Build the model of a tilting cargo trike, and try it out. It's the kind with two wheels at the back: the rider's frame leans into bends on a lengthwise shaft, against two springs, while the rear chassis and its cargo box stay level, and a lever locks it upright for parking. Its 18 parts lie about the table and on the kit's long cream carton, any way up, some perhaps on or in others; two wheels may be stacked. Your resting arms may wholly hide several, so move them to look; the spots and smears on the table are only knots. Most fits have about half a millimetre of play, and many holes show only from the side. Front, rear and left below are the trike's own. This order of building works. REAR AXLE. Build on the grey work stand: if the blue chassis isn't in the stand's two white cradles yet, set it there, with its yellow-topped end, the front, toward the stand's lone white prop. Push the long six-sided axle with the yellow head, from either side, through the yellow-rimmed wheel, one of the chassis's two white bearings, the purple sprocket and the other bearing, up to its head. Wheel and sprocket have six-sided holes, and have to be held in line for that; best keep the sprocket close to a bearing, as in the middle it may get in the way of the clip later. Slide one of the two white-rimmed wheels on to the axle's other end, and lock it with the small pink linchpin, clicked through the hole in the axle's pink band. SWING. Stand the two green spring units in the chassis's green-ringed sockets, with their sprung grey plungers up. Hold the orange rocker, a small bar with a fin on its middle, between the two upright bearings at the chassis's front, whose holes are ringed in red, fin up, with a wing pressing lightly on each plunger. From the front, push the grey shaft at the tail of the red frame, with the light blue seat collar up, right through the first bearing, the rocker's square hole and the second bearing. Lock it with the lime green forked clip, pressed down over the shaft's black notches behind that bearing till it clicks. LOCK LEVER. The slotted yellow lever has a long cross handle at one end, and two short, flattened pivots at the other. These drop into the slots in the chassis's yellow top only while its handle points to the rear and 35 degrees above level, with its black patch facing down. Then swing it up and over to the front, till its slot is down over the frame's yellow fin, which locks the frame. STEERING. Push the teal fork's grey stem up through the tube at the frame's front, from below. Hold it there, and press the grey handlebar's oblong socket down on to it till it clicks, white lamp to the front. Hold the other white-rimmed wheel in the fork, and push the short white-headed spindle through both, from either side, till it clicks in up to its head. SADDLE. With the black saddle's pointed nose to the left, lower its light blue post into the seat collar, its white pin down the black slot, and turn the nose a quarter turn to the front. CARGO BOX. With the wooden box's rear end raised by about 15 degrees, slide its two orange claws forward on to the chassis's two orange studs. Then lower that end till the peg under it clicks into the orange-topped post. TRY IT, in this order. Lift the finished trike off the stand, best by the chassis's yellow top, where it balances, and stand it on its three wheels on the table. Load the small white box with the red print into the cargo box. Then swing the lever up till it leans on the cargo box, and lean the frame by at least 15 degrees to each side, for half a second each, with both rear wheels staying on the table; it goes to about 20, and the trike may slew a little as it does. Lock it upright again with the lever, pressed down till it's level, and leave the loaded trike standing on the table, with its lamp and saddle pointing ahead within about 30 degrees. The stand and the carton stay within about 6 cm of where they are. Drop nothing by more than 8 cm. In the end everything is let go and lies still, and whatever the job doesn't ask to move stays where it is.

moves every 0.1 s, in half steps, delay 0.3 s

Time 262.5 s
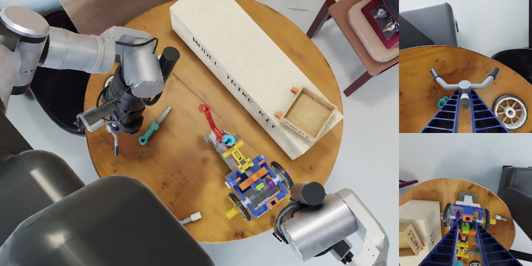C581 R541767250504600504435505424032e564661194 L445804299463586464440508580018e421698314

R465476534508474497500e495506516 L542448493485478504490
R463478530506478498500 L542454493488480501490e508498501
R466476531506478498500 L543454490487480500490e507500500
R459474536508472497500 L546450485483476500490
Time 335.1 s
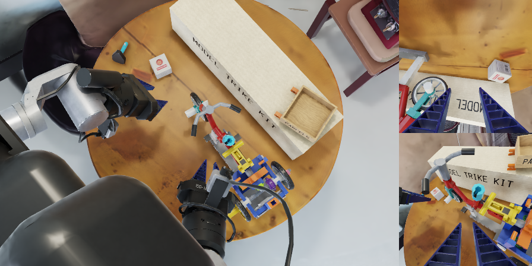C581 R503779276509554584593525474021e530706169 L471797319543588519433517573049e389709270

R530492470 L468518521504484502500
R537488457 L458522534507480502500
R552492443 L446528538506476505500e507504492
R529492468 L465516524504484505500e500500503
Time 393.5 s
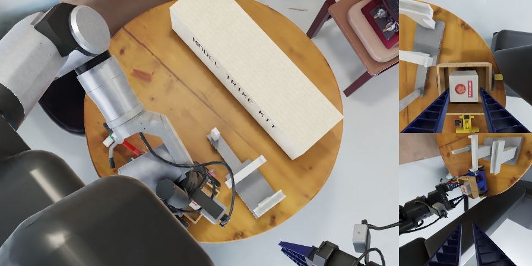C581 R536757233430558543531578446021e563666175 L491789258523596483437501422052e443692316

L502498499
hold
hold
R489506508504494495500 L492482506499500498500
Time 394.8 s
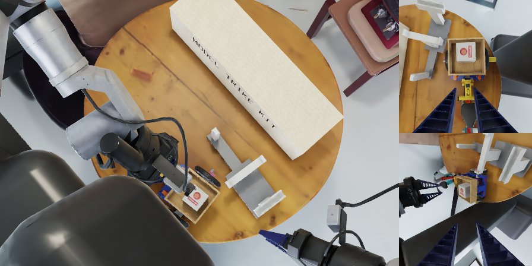C581 R527763239432563538551578463044e563667178 L478777270535590474437503422031e419677328

R464516519512482489500 L441504545493500490500
R466516518512482489500 L441504542493500490500
R466516521513482488500 L440504543492498489500
R466514518512482489500 L444504545492498489500
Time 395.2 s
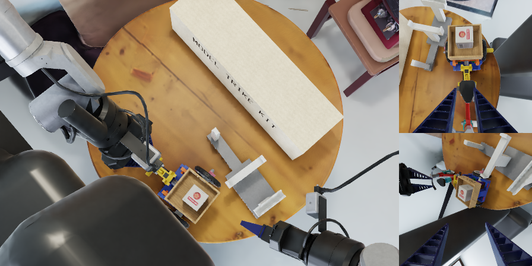C581 R520767243433566535563575479064e563668182 L466776279544583467437503422031e402668329

R464516519512482489500 L444506545492500489500
R466518521512482486500 L442508549493500488500
R466514518513482488500 L442510546494498489500
R466514518513482488500e495514516 L449526541494498492500
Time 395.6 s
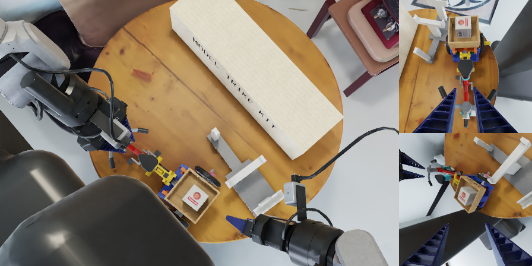C581 R515770247435569533571570492064e562669185 L457776285551577462437503422031e393663327

R464518519512480486500e493518520 L452542539494498492500
R464514522512484489500 L461542532494500492500
R466514521513484490500 L481554514
R466518518513480488500 L502568499
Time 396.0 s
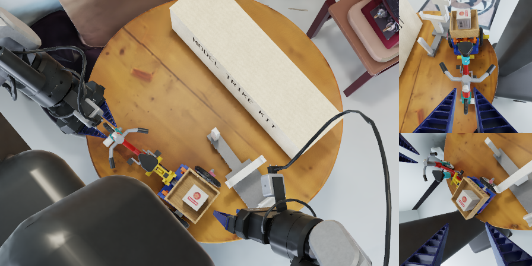C581 R508774251439573530578561510064e561671191 L445781295558569457438504422031e388666323

R466514518512482489500 L507564490
R464516522514480485500 L500534497e502532483
R456524525517476482500 L496510498e493510490
R448524527517472482500e479514551
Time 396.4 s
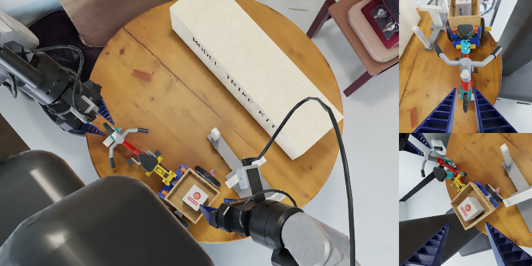C581 R501778255441575530581553524064e559673198 L445792296560567456438504422031e390676321

R454526525517474480500e475512554
R449524529520474483500
R449524526517472482500
R456526525517474480500
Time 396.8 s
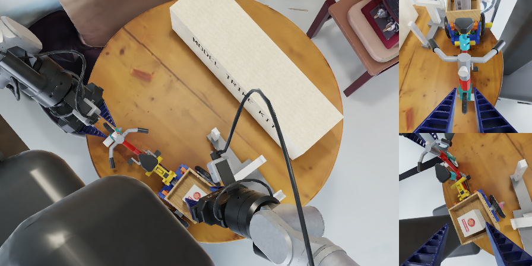C581 R493783262448580530582537544064e555675208 L444793296559568456438504422031e390679319

R456526528518474481500e469564488
R453524528516476485500e464570482
R458520527515482486500
R468516521512488489500
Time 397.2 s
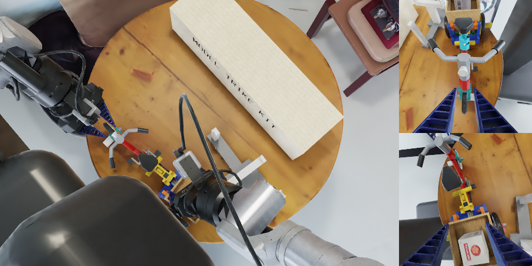C581 R483788267453583530574518565064e549680215 L444793295559568456438504422031e390679319

R475516514507490492500
R484516512505492494500
R486516511504494495500e478528491
R489514506502494496500e481530484
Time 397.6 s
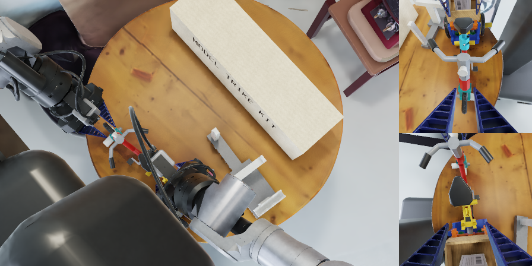C581 R476792271457584533567506574064e543690213 L444793295559568456438504422031e390679319

R489508508502498499500
R490506507503498498500
R492508506
R492508503502498499500
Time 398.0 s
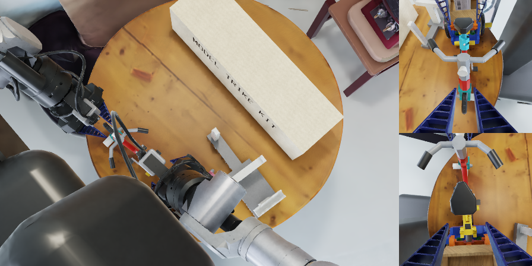C581 R474794273458584533564503576064e539694213 L444793295559568456438504422031e390679319

R494508505503496498500
R492506503e488514491
R496504501e493512490
hold
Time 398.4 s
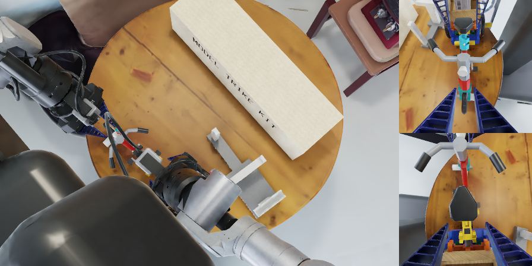C581 R472796274458584534563500578064e537695213 L444793295559568456438504422031e390679319

hold
hold
hold
hold
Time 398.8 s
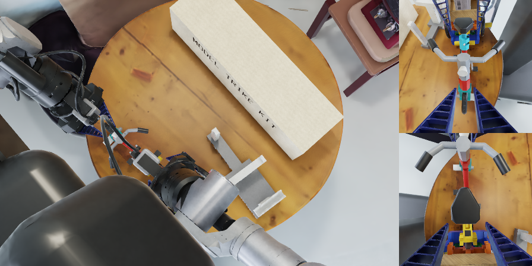C581 R472796274458584534562499578064e536697213 L444793295559568456438504422031e390680319

hold
R494510505 L508510497
R492518509 L512518493
R490522507 L514516492
R495520504 L511512494
R494514502 L509510496
R497512502 L506510495
R496510501e487514492 L505508496
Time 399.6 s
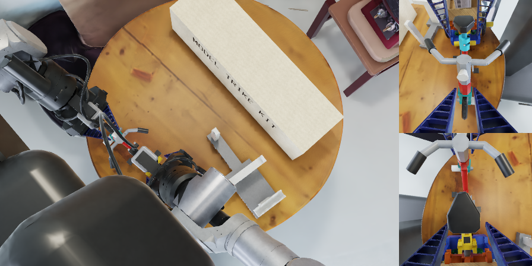C581 R470799276458584534562499578064e533698214 L446796294559568456438504422031e392682318

R496510501e486514491 L506508495
R494510502 L506508495
R498508504 L506506495
R498506501498500501460 L502504499500502500470
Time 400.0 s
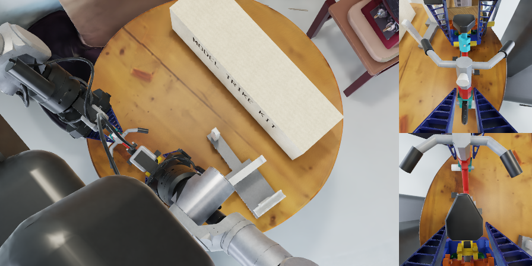C581 R469802276458584534562499578064e531700214 L448798293559568456438504422031e393684317

R499502498498500501460 L500500500500500500470
R501500502500498500460 L500500500498500501481
R503500500502498499460 L500500500498500501481
R503500500502500499460e497506492 L500500500500500500481
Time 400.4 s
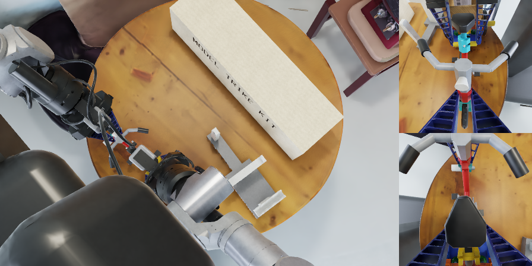C581 R468803277458584533563500578054e529701214 L449799293559568456437504422020e394685317

hold
hold
hold
hold
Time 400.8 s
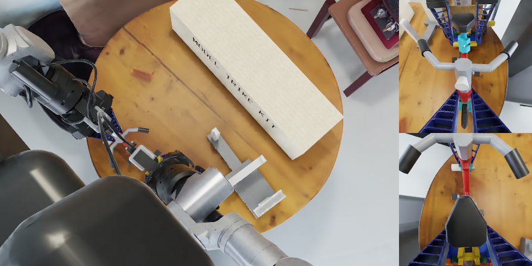C581 R469803277458584534562500578053e529701214 L449799293559568456437504422020e394685317

R502486499499500498509
R503472498
R506466498
R508466494
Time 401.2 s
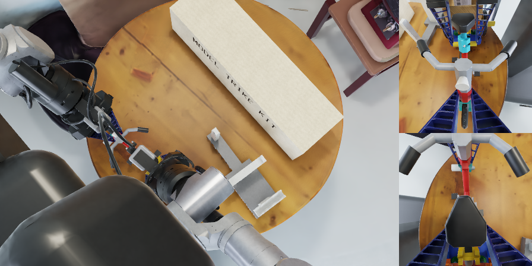C581 R469802276459585533562500578054e530701213 L449799292559568456438504422020e394685317

R513470490
R516472488
R519476486
R521480484
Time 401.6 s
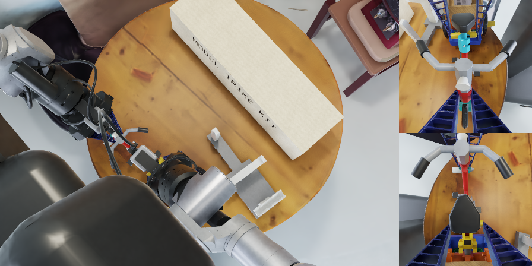C581 R471796275459585533562500578054e535698211 L449799292559568456438504422020e394685317

R524486482e520496470
R524492482e519498468
R515496486
R513500488
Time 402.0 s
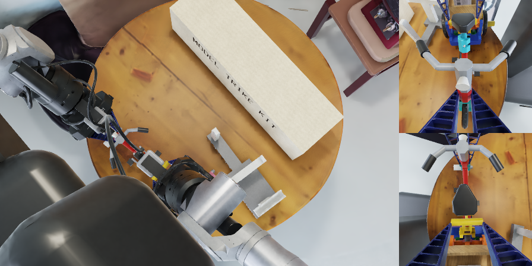C581 R475792272458585533562500579054e540696207 L449799292559568456438504422020e394685317

R515502486
R515504486
R510504490
R507504492
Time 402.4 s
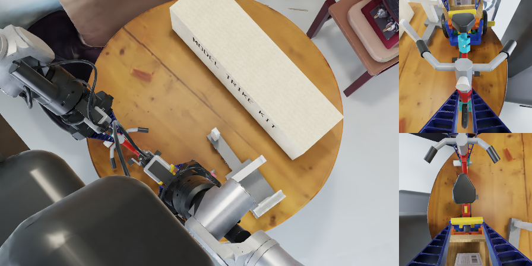C581 R479791269458585533562500578054e542696204 L449799292559568456438504422020e394685317

R507504492
R507504492
R508506491
R508506491
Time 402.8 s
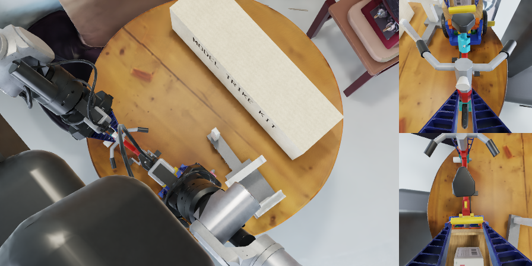C581 R480791268458585533562500578054e543695203 L449799292559568456438504422020e394685317

R508506491
R505504494
R502504496
hold
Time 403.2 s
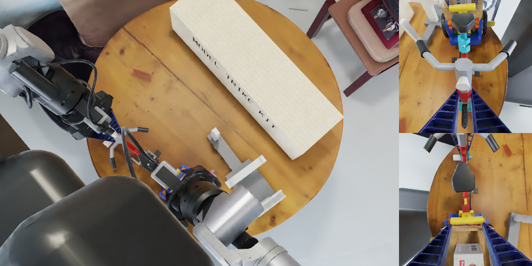C581 R482792267458585533562500578054e544695202 L449799292559568456438504422020e394685317

hold
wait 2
R499502498500500500516
R500500500500500500516
R500498500500500500510
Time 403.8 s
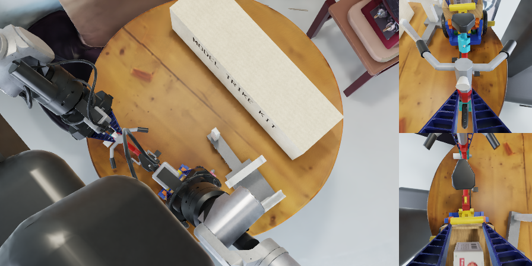C581 R482792267458585533562500578054e544695201 L449799292559568456438504422020e394685317

hold
hold
hold
hold
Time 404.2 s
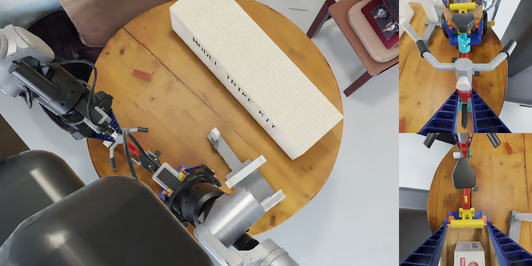C581 R482793266459585533562500578069e544695201 L449799292559568456438504422020e393685317

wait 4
R500494500 L495500494508498494490
R500488500 L490500487518494487490
R500492503 L485500484518492487490
L489502486513494488490
L495502486510494490490
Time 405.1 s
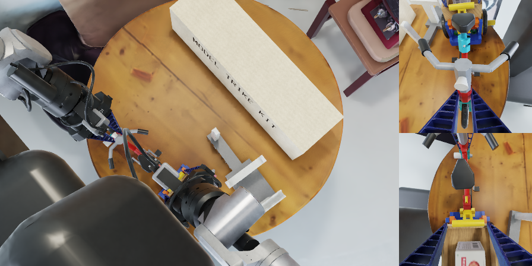C581 R482791266459585533563500578069e544695201 L448799291563567461439512422020e390685314

L496500491506496495490
L497500492505496496490
L498500494507498492490
L496502491508496491490
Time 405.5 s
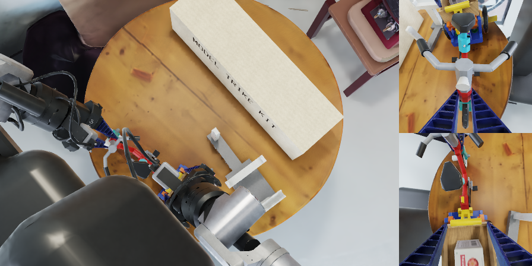C581 R482791266459585533562500578069e545694201 L446800289568566469443522421020e382687307

L496502491510496493490
L497502492506496495490
hold
hold
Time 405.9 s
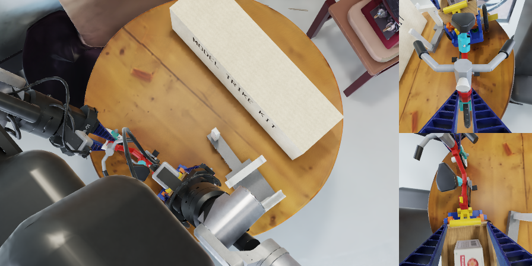C581 R482791266459585533562500578069e545694201 L445800288572564475445531422020e379688303

hold
hold
hold
hold
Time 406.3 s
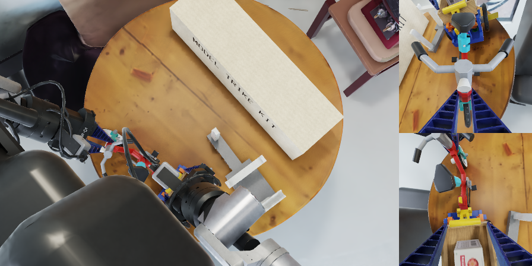C581 R482791266459585533562500578069e545694201 L445800287573564476446532422020e379688301

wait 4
L508496507490504507490
L512494513481506514490
L517494522479510516490
L516496518478510517490
L514496522480510517490
L512498523480510517490
